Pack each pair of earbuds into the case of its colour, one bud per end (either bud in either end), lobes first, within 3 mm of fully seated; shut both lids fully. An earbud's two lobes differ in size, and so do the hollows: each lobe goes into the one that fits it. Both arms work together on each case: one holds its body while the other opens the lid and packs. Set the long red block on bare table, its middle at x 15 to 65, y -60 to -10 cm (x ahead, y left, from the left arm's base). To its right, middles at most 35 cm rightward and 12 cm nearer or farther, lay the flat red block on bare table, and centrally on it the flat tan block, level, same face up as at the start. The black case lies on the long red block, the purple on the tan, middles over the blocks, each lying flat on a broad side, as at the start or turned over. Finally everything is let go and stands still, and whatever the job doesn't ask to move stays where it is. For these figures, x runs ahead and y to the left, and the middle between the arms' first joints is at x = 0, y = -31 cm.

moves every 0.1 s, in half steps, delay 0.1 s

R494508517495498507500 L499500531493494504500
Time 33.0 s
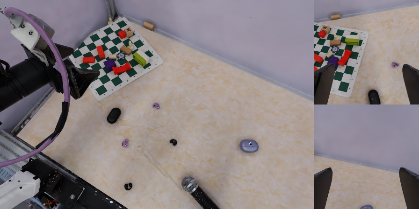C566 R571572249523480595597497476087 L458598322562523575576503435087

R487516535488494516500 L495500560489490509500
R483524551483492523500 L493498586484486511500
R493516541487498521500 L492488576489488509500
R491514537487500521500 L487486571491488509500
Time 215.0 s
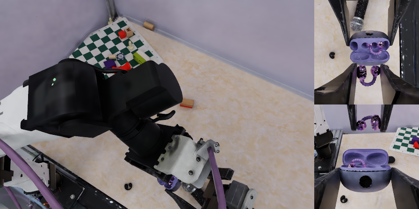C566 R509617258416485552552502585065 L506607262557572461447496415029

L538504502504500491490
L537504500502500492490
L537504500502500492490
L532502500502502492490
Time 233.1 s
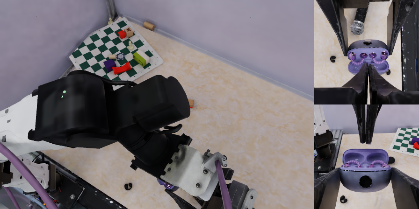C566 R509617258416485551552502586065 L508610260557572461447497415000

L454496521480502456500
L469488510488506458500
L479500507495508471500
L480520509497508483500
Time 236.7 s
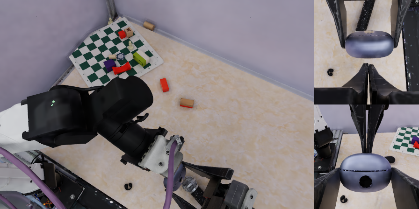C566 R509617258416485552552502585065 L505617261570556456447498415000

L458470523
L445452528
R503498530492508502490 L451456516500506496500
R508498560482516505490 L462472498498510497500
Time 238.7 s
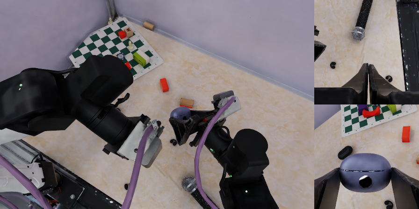C566 R517629301449521583584535542065 L498610265570555455446500416000

R514542554474526490490 L504504503
R518548552471528489490 L504504503
R520554560468532484490 L504504503
R522564561466534480490 L504504503
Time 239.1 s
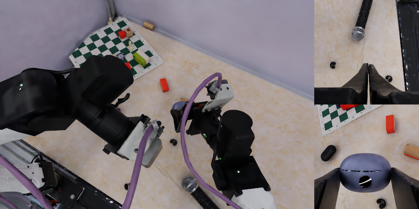C566 R519636309461536585590534527065 L498610265570555454446499416000

R526574547464536477490
R530574541463536475490
R531572531464536472490
R532568528465534469490
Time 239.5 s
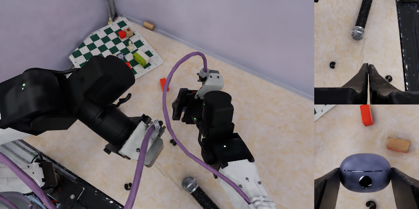C566 R522648317480554582596526507065 L498610265570555454446499416000

R533570518465532467490
R534568511467530466490
R529552502475524472490
R522544502484518479490
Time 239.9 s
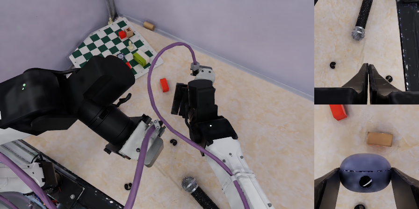C566 R526658321499568573599511491065 L498610265570555454446499416000

R516534505490512487490
R511526515496510493490
R505522518500506496490
R503518517501506497490
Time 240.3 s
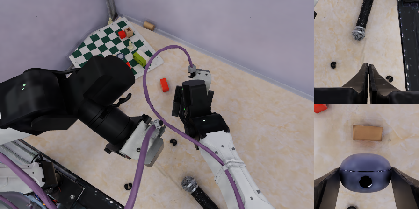C566 R529665320508573568599503485065 L498610265570555455446499416000

R503514517503504496490
R504510519503504496490
R503510521503504498490
R502508524505504497490
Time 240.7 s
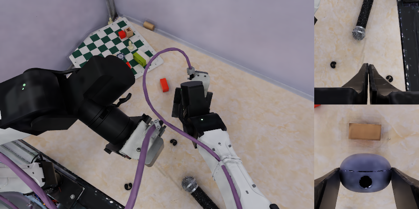C566 R529669320510574566599501485065 L498610265570555455446499416000

R501502522505504497490
R501496522506504499490
R501490522509504500490
R500486521509504500490
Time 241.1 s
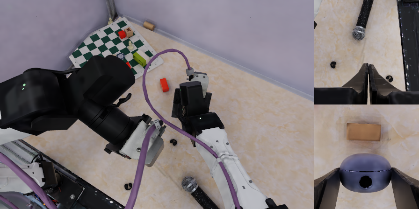C566 R529671321511575565599500484065 L498610265570555455446499416000

R499488519507504501490
R501488518507502501490
R500490516507502501490
R500494512
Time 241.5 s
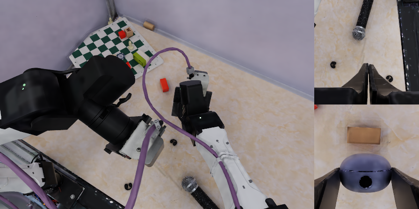C566 R529670322511574566599500483065 L498610265570555455446499416000

R499498507
hold
hold
hold
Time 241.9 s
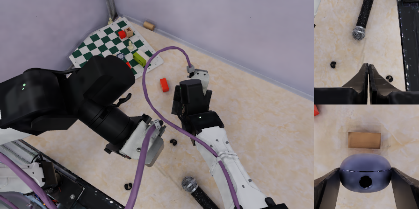C566 R530669324512573568598500483065 L498610265570555455446499416000

hold
R503502521500502500490
R506504543500504500490
R508504539
R514516529493504499490
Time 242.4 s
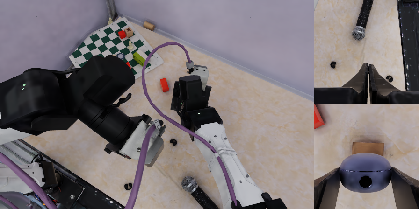C566 R529668329511570570598502482065 L498610265570555455446499416000

R516522516489504497490
R519520517490506499490
R520528507490506499490
R520534491490504499490
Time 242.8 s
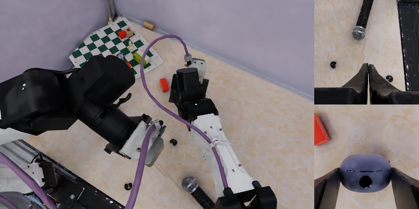C566 R528669335512570570598502481065 L498610265570555455446499416000

R520530487490504499490
R518528488492502498490
R516532487492502498490
R516534487492502498490
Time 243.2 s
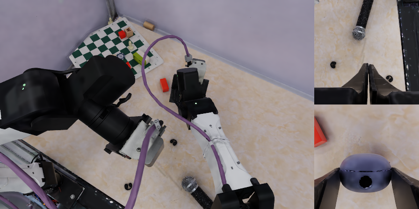C566 R528671335513571569598502481065 L498610265570555455446499416000

R516538487492502498490
R516540487495502498490
R516540487495502498490
R517536486492502498490
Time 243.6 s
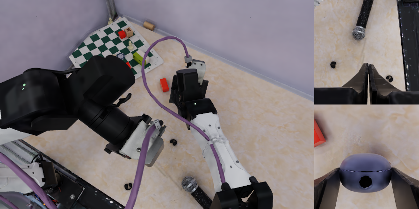C566 R528673335513571569598501481065 L498610265570555455446499416000

R516526489495502498490
R516520491
R516518491
R516518489
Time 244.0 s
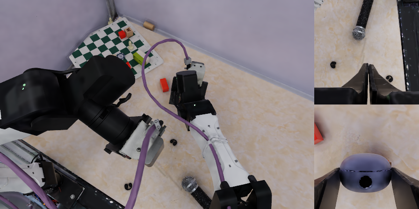C566 R528674335513571569598501481065 L498610265570555455446499416000

R514518488495502498490
R511514491
R504504495
hold
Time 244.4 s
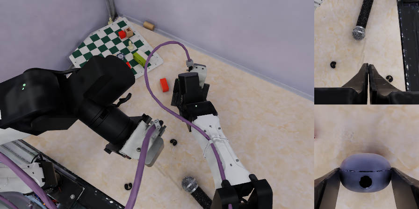C566 R530677334514572568598500479065 L498610265570555455446499416000

hold
hold
R498500497
R498500497
R498500497
R498500497
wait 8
R501500497497500499523
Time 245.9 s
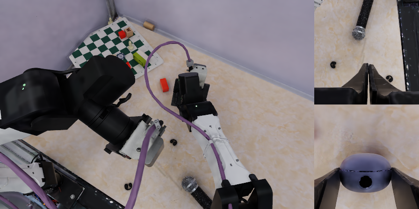C566 R531677334514572568598500479065 L498610265570555455446499416000

R501500497497500499523
R501500497497500499522
R500494504
R499490510
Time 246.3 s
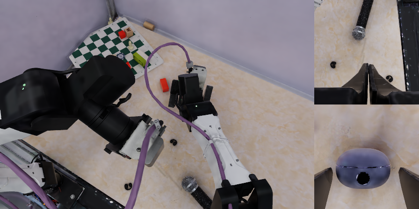C566 R531678332514575565598499479087 L498610265570555455446499416000

R498490513505500502500
R498490513507500501500
R498490513505500502500
R498490513505500502500
R500490512
R498494508
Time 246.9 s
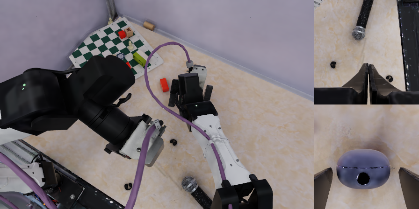C566 R531677333514574566598499479087 L498610265570555455446499416000

hold
hold
hold
R500504500
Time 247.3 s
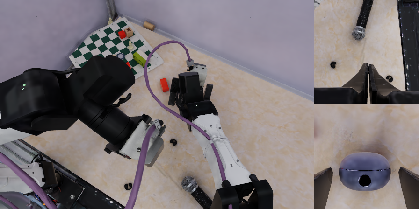C566 R531676334514573567598500479087 L498610265570555455446499416000

R500504500
R499504498
R499504498
R499504498
R499504498
R502504499
R500504500
R499504498
R499504498
R499504498
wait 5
R500488500 L498518524502498503540
R500474500 L497536548506496506540
R500458500 L496554571509494509540
R501462497 L496552555508498510540
R502448495503500501500 L494554554508500510540
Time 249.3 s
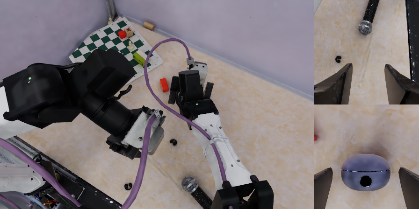C566 R530674335514572568598501479087 L498614272571557459450500413047

R502436492504500500500 L487554555509502509533
R502412492507500501500 L482562570512500509511
R502410495508500502500 L486552553508500510505
R503380498515500503500 L482552549508502510500
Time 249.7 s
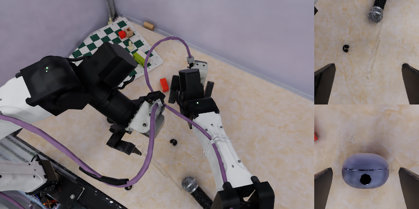C566 R531673334514573567598500479087 L497621281570561463452502412086

R503358498521500504500 L478552551508502510500
R503340496524500505500 L471560562508500510500
R503358498521500504500 L476550548505502509500
R503380496518500504500 L483540530504504507500
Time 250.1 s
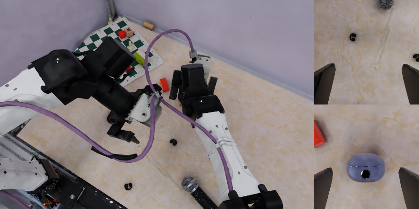C566 R531662335514569571598502479087 L495627289568564466453503412086

R503388489517500502500 L478538531504504507500
R504384482515500503500 L469548543505502509500
R504364479520500503500 L459562557504500511500
R505366481520500503500 L464556546501502511500
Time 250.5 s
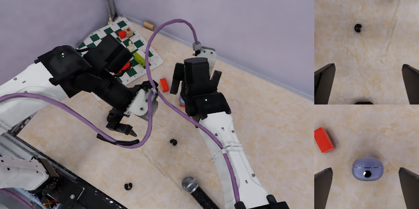C566 R531653335513566574598504479087 L492632295567567468453504412086

R505372484518500504500 L460558543501502511500
R506390485513500502500 L455558543503504510500
R505406481508500502500 L446564551501502511500
R504426479 L456552536500504509500
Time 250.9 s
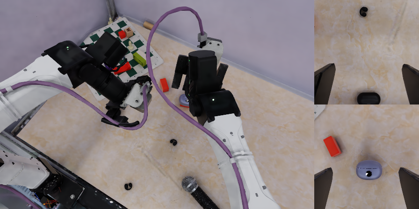C566 R531641336512561579598507480087 L487639303566569470455504411086

R504474482497500499500 L453552531499504507500
R501510486490500499500 L450552526499506507500
R501538493485500497500 L441558533498504508500
R500542496485500497500 L448552529498502508500
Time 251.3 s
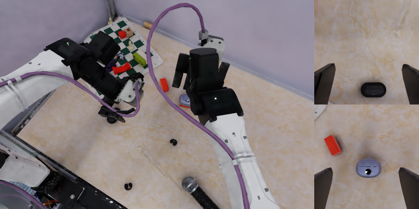C566 R531640335512562578598506479087 L481646310564571471455504411086

R500568496480500497500 L446552523495504507500
R500586491476500495500 L442552519496506505500
R500590491475500496500 L433556524496504505500
R501570493479500496500 L442552514494504506500
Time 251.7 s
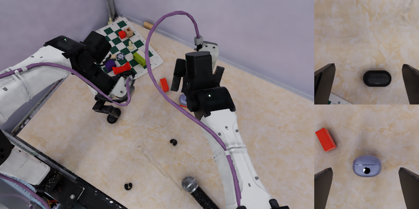C566 R531650335513568572598503479087 L473653316563572472456504410086

R502538492487500498500 L440550508493506504500
R501508490495500498500 L437550506492506502500
R502486492 L428554506492504502500
R501484493 L436546501489504501500
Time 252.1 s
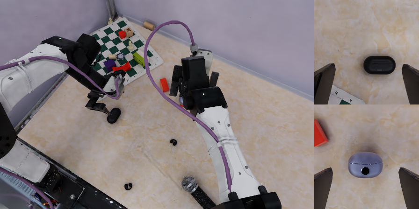C566 R531659335514573567598500479087 L465660321563572473457503410086

R503484494 L458546491491506500500
R503484494 L475544484494508501500
R503484494 L482546480492506502500
R502484495 L484542488494504501500
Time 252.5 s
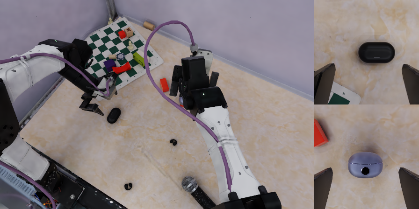C566 R531659335514573567598500479087 L459666322563572471457501410086

R502484495 L485536494
R502486495 L486532496
R503484496 L487528493
R501484497 L487526493
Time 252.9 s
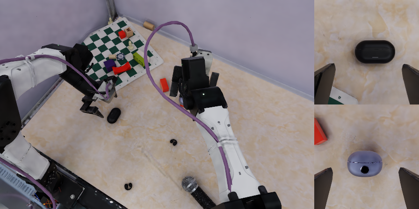C566 R531660334514573566598500479087 L458671322563572470456501410086

R502486499 L486526492
R502492499 L485526490494502501500
L487522489494502501500
R500508500 L490516490494502501500
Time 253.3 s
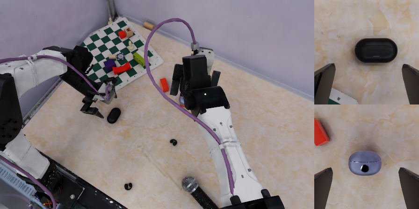C566 R531656334514572568598501479087 L457674322563572471456502410086

R500510500 L491510489494502501500
R500508500 L491508489494502501500
R500508500 L490508487492502502500
R500508500 L490508487492500502500
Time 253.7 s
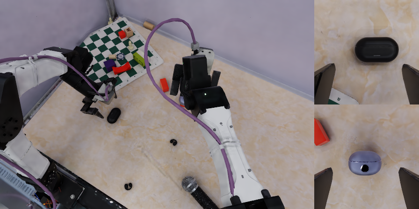C566 R531656334514572568598501479087 L457674323563572471456502410086

R500508500 L492506486492500502500
R500508500 L495502487494500501500
R500508500 L496500489
R502508499 L498500492
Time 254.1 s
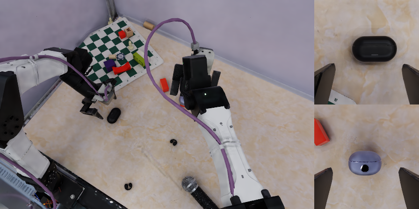C566 R531656334514572568598501479087 L456675322563571469456501410086

R502508499 L499500494
R500508500
hold
hold
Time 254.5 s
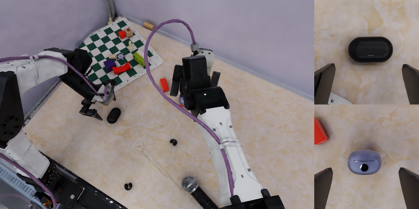C566 R531657334514573567598500479087 L456675321563571468456499410086

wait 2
L510512494
L519524489500498500500
L523526487
L528524496
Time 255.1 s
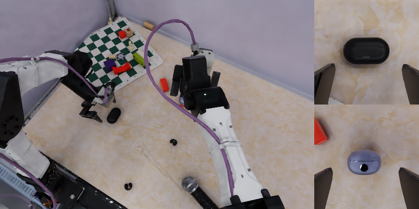C566 R531657334514573567598500479087 L456678319562571467456497410086

L529520502506496499500
L525518504506496499500
L524516505505496497500
L519508510505496497500
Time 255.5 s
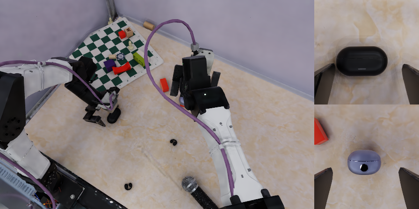C566 R531657334514573567598500479087 L458682316562571467456497410086

L518508511505496497500
L517510509
L517514506
L515514506
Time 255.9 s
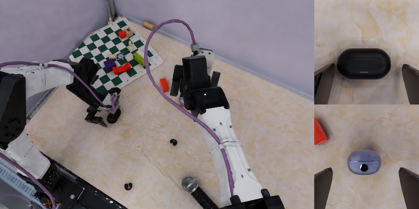C566 R531657334514573567598500479087 L459683317562572469457498410086

L515510506
L513506507
L513502507
L513500507
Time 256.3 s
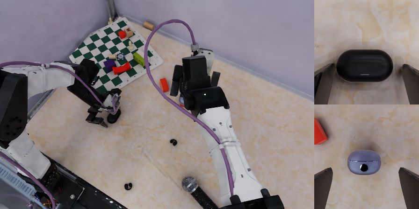C566 R531658334514573567598500479087 L459685317562572469457498410086

L514500504
L514500504
L511500503
L508500502
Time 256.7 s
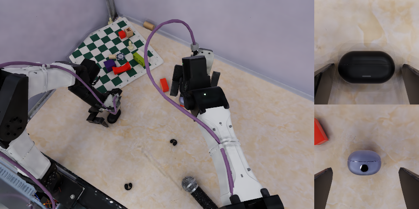C566 R531658334514573567598500479087 L460685317563572470457499410086

L505500502
L503498501
L503498501
hold
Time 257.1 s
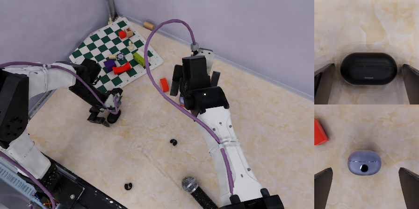C566 R531657334514573567598500479087 L460685318563572470458499409086

hold
L502500499499500498460
L502500499500500500460
L500500500500500500460
L499498498500500500460
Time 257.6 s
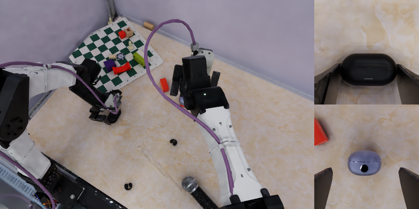C566 R531657334514573567598500479087 L461685318563571470458499409068

L499500498500500500460
L499500498500500500460
hold
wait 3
R516492484492488498460 L500470500
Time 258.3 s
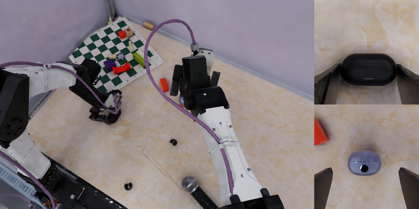C566 R531657334514573567598500479087 L461685318563571470458499409068

R531486469485476494460 L501440502
R530484467485474494460 L501436502
R538476453482466496460 L523422524507496496490
R542462444483462498460 L547416547514490492490
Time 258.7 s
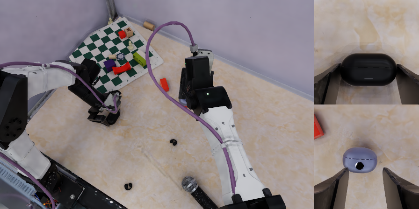C566 R533659333512575565599497486037 L460682316563571467458495409068

R533458445484464500471 L551426550513490490490
R529450441487464501494 L567440554515486485490
R522452442487464501500 L578454562514484481490
R520460434485462502500 L592460570518482479490
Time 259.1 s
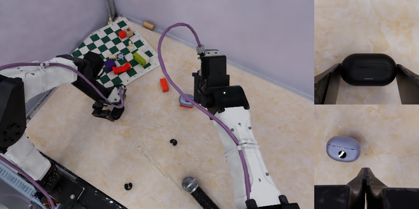C566 R539656329505579561600494499000 L466677319565570471461497408068

R517468440486468503500 L584462568518484479490
R518468437486468503500 L589460569516484475490
R518466437489466504500 L595460568514484472490
R518464430487462505500 L607458569513486470490
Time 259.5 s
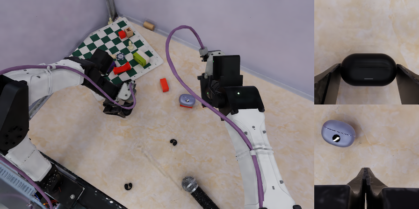C566 R543653324498582558599494512000 L476676323570567477468502405068

R515464437490468506500 L595458559512488473490
R513460438492466507500 L597450556510490469490
R510462432492464507500 L600442552511490466490
R509462426490460508500 L612438550509492463490
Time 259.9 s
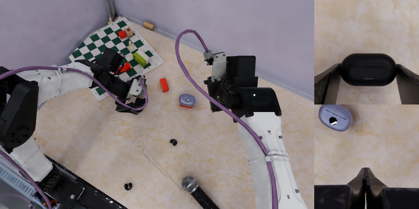C566 R546650319491583554597494524000 L487675326577561481473504404068

R507464434491466509500 L599440546509494467490
R504462434494466510500 L600434540508496466490
R502462430495464512500 L600426536507496464490
R501460424495462512500 L610420528505498460490
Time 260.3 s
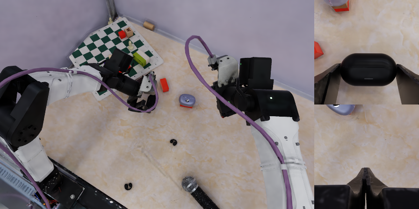C566 R549647313483584551593496537000 L499673327583553482476504403068

R500460431495466512500 L597424526507500464490
R498460430498466513500 L596418520506502462490
R494462428499464514500 L595412514505502460490
R493460422498462517500 L602406507504504459490
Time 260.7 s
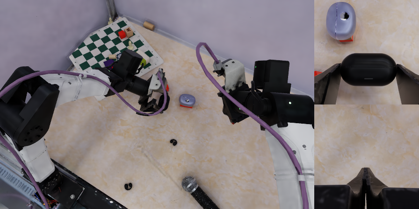C566 R552643308476584548587498548000 L510669325588543480476502403069

R493462430500468516500 L591412507505504463490
R491460430501468518500 L586410498505508463490
R486462425501466518500 L582404495502508462490
R485458419502462520500 L588398485503510460490
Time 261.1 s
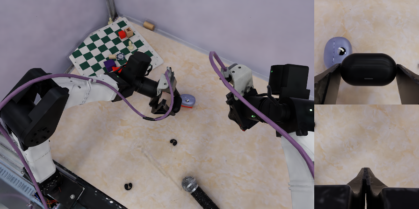C566 R554639302468583546581499559000 L520664321592531475474499404069

R485462428504468519500 L578406488505510463490
R482458427505468520500 L573404480503512464490
R477458426507466521500 L567402476503512464490
R475456422508464523500 L568396466499514462490
